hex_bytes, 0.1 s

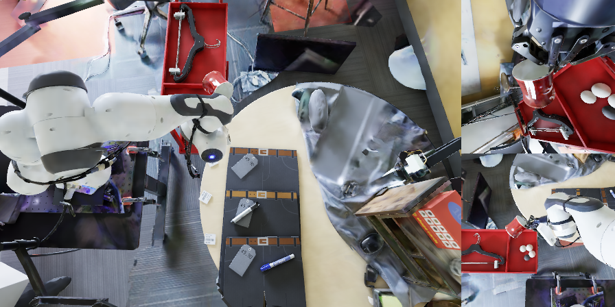R -48 1075 488, 3 58 81, -47 72 -50, 6. Camera 1197, 0 97 24, 100 0 0

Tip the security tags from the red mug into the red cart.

9407D37F37558B365EFFA
